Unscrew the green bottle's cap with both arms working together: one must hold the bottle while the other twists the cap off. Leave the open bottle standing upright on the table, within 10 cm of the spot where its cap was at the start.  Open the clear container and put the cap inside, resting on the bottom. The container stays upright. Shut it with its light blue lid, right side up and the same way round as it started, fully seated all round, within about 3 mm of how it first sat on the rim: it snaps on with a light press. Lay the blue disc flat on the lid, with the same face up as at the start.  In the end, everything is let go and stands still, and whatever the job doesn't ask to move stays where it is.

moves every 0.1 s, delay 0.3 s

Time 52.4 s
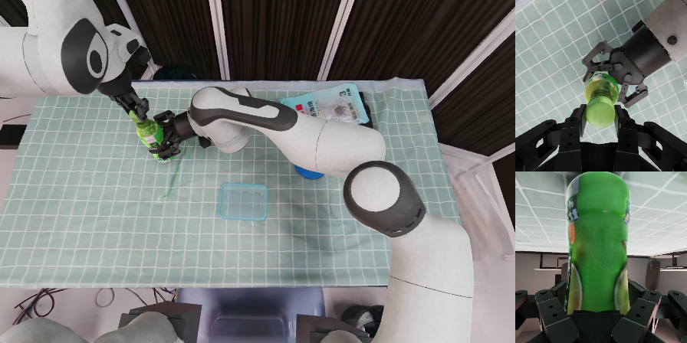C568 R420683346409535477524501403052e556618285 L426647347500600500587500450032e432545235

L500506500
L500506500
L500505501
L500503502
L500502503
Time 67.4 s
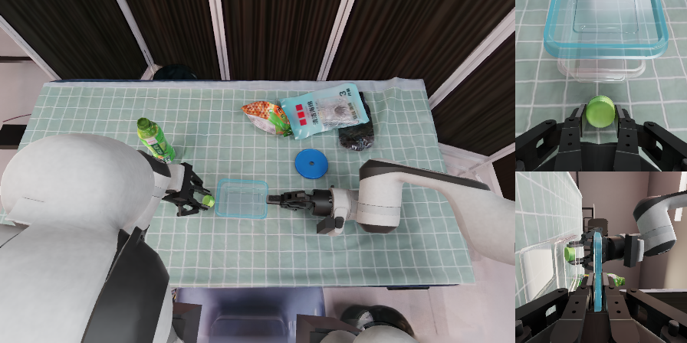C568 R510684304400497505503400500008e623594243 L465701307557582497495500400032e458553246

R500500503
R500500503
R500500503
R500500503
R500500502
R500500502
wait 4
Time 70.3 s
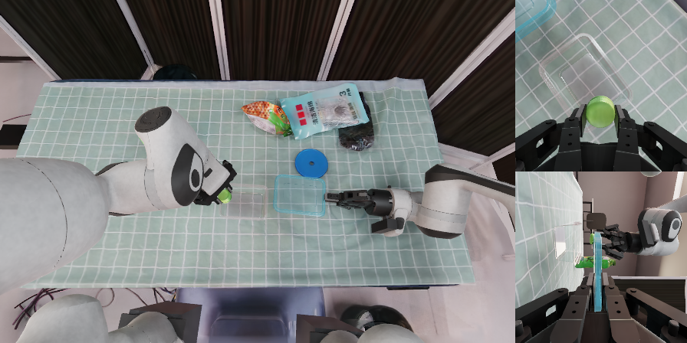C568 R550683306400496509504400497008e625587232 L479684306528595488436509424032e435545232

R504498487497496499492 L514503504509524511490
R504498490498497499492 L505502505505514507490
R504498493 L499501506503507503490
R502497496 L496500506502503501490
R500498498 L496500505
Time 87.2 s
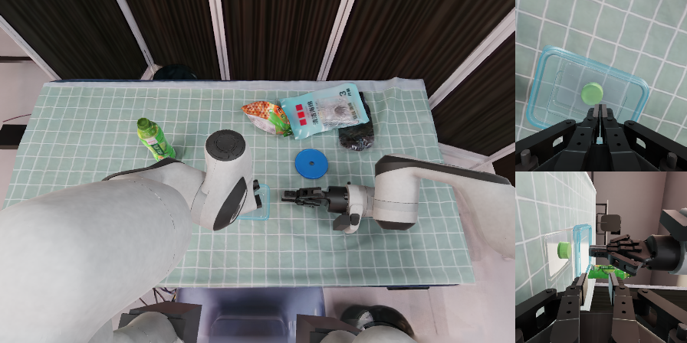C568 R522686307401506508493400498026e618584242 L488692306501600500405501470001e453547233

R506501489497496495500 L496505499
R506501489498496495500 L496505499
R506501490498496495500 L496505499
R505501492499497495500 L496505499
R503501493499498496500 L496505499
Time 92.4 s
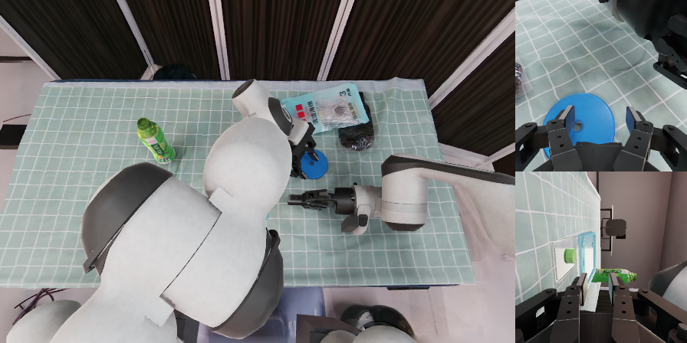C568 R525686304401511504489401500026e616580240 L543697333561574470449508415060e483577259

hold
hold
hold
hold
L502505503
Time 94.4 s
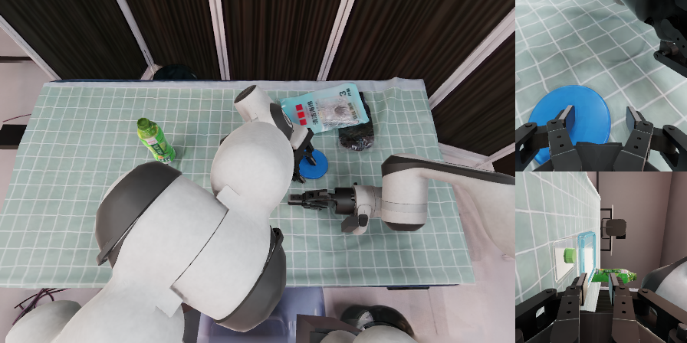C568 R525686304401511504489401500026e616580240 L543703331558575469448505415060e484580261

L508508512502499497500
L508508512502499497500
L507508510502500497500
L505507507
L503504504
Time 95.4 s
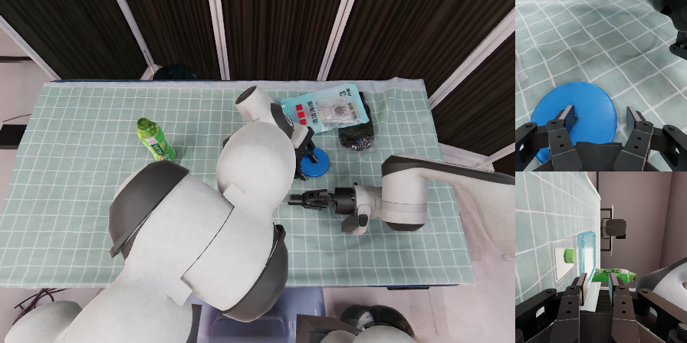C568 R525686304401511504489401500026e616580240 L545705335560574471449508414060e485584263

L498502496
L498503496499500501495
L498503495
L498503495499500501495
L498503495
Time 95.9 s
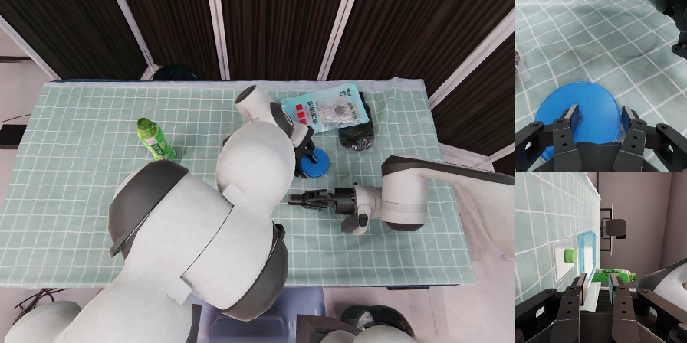C568 R525686304401511504489401500026e616580240 L545705336561574471449509414051e485584263

L498503495499500501483
L498504495499500501484
L498504495499500501484
L498504495
L498504495
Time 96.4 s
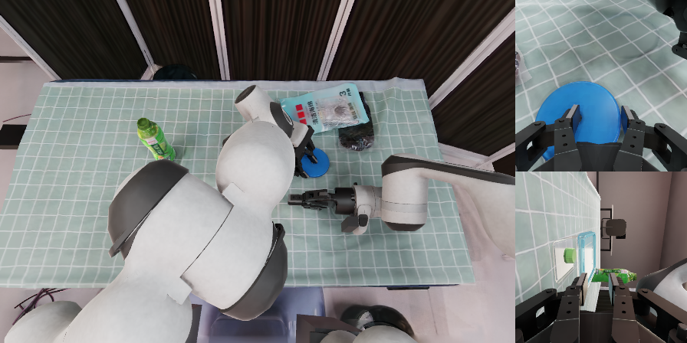C568 R525686304401511504489401500026e616580240 L545705336561574471449509414048e485583263

L498504495
L498504495
L498504495
L498504495
L498504495
L498504495
L498504495
L498504495
L498504495
L498504495
L498498495
L498492495
L498475495
L498459495
L497441495
L496427495
L482426488499500502486
L468432481499500502486
L449451473498500502486
L437468466e457450477
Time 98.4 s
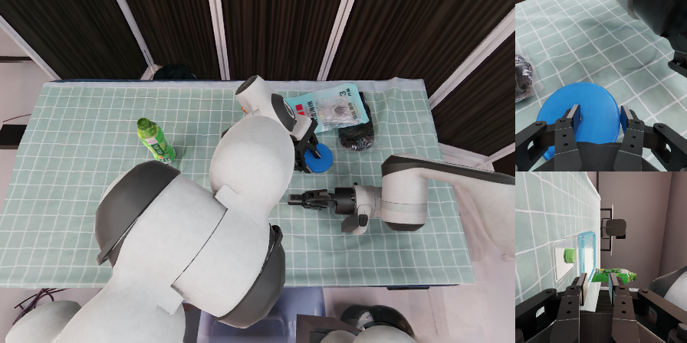C568 R525686304401511504489401500026e616580240 L546695337561574471449509415047e483579261

L431480461e455453478
L430485459
L432485457
L435484455
L439483450
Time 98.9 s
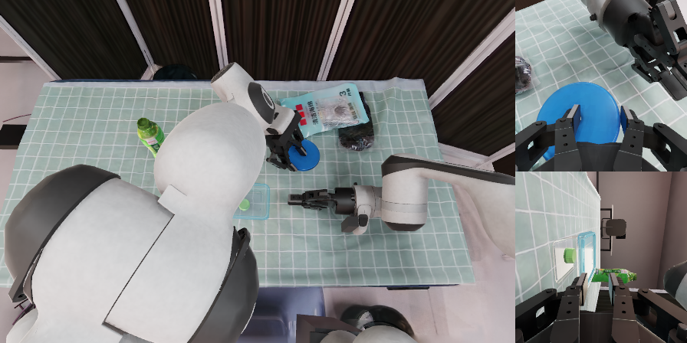C568 R525686304401511504489401500026e616580240 L530684332560574470449507414046e474567255

L443483446
L446483442
L448484439
L452485440
L456486441
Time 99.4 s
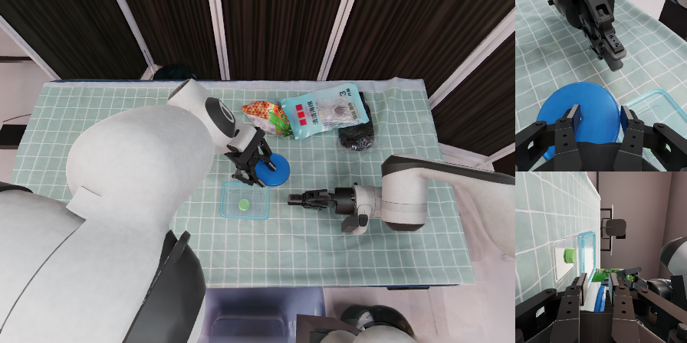C568 R525686304401511504489401500026e616580240 L508684319560574470449506414046e462557250

L471492454
L483498467
L493501478
L497503486
L499503491
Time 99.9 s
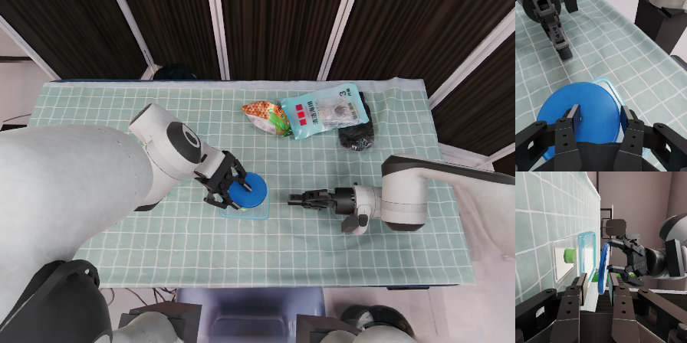C568 R525686304401511504489401500026e616580240 L493683304560574471450506414046e449549242

L500504493
L500506493
L500508493
L501509494
L501509494
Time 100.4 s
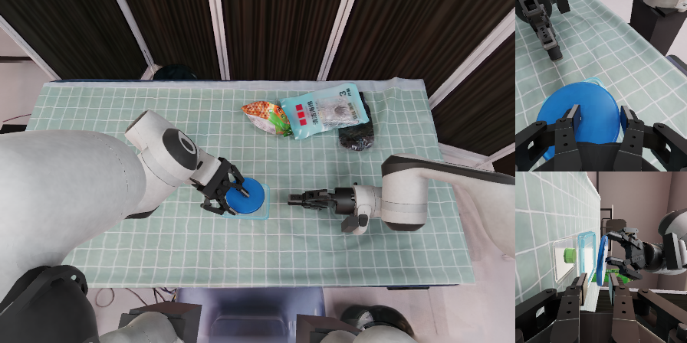C568 R525686304401511504489401500026e616580240 L491685301560574470449507414046e448548241

L502509495
L502508495
L502505496
L502503497
L503500498
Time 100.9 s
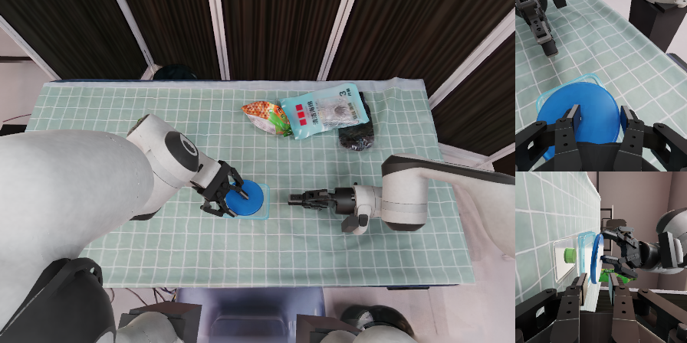C568 R525686304401511504489401500026e616580240 L490687300560574470449507414046e450549242

L502500497
L502500497
L502500497
L502500497
L502500497
L501500497
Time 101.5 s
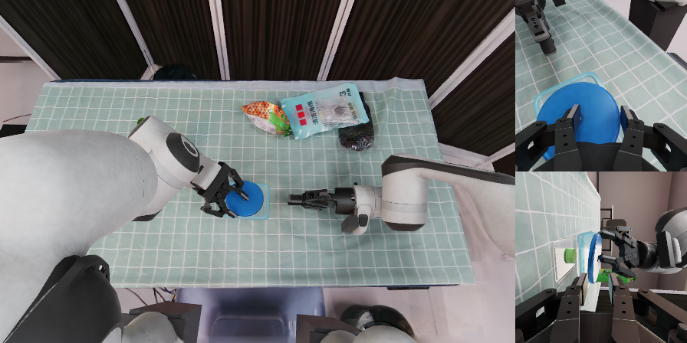C568 R525686304401511504489401500026e616580240 L491689300560574470449507414046e451550243

L500500497
L500500497
L500499497
L500499497
L500499497500500500514
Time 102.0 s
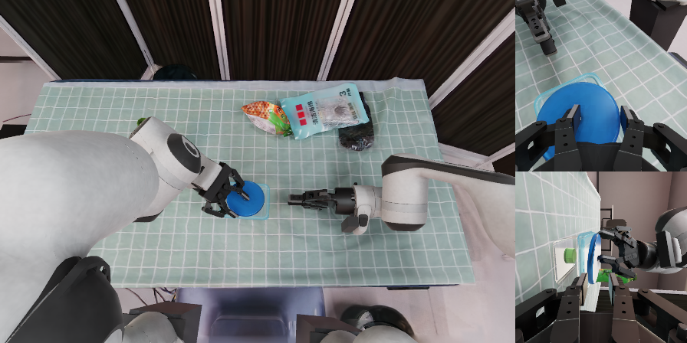C568 R525686304401511504489401500026e616580240 L491689300560574470449507414046e451550243

L500499497500500500508
L500499497500500500508
L500498499
L500492502
L500487503
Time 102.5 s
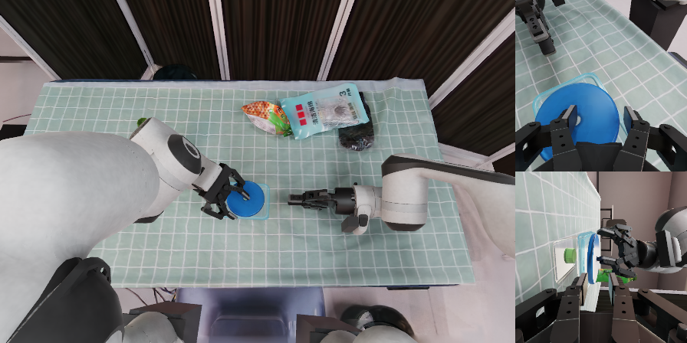C568 R525686304401511504489401500026e616580240 L491689299560574470449507415055e451550242

L498479503
L496473503
L491459504
L488447505
L486440505
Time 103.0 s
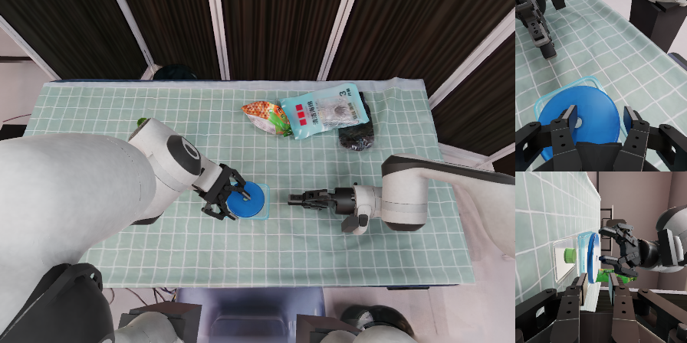C568 R525686304401511504489401500026e616580240 L492687299561574471449509415055e449549241

L486437504
L488448501
L488461499
L489478497
L489490496497500502500
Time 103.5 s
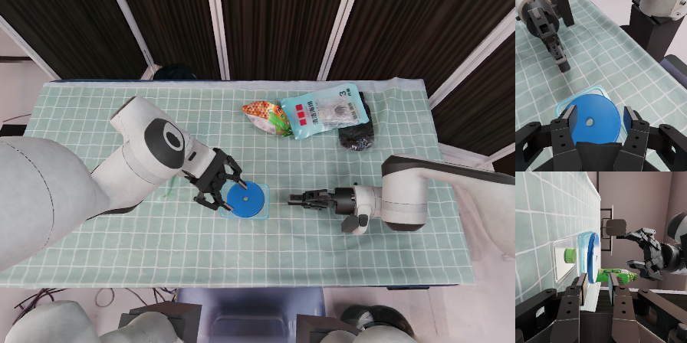C568 R525686304401511504489401500026e616580240 L489671302560575472449509415055e435545232

L490497496497501503500
L490500497497501503500
L490499498497501503500
L490498499497501503500
L492498500498500502500
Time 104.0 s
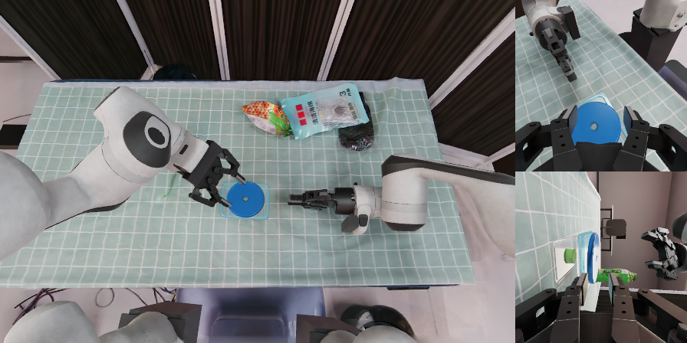C568 R525686304401511504489401500026e616580240 L489663301563573473450511414055e427544227

L495497502
L498496503
L500496502
L501497502
hold
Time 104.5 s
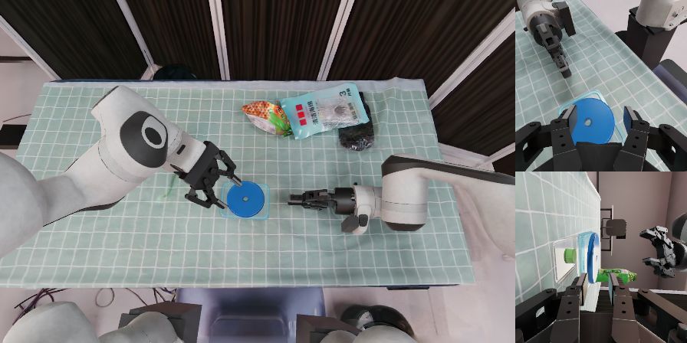C568 R525686304401511504489401500026e616580240 L486664301561574471449508414055e427544227

hold
hold
hold
hold
hold
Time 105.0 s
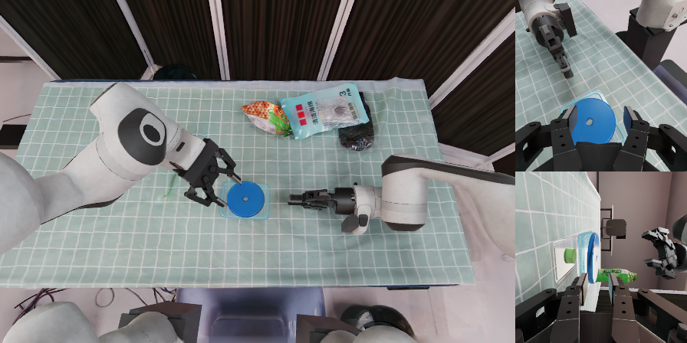C568 R525686304401511504489401500026e616580240 L486663301561574471449508414055e426544226

hold
hold
hold
hold
hold
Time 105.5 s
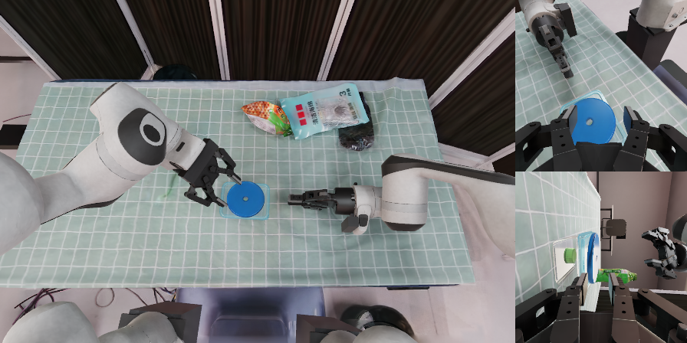C568 R525686304401511504489401500026e616580240 L486663301561574471449508414055e426544226

hold
hold
hold
hold
hold
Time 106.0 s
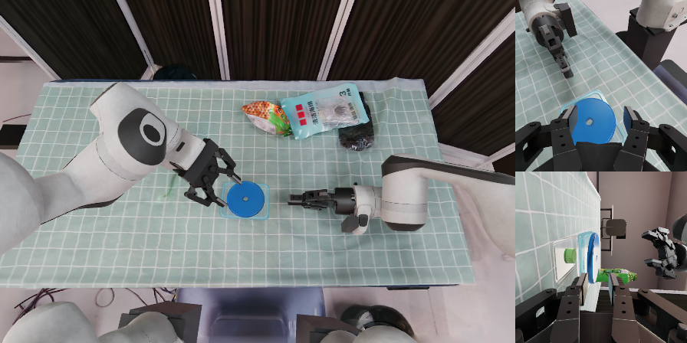C568 R525686304401511504489401500026e616580240 L486663301561574471449508414055e426544226

done
